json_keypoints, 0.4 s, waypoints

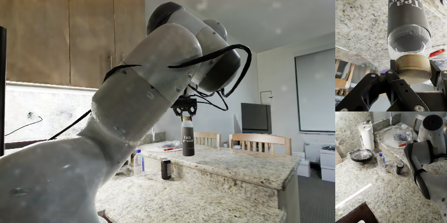R 680 280 544, 51 29 -81, -51 86 -1, 49. Camera -89 -318 567, 71 70 3, 70 -71 -4
{"arm": {"points": [618.8, 244.6, 640.7, 697.9, 250.1, 544.2, 662.5, 309.3, 543.2]}}

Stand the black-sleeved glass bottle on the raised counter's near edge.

{"arm": {"points": [670.5, 196.1, 634.0, 739.7, 212.5, 536.3, 727.1, 238.6, 536.0]}}
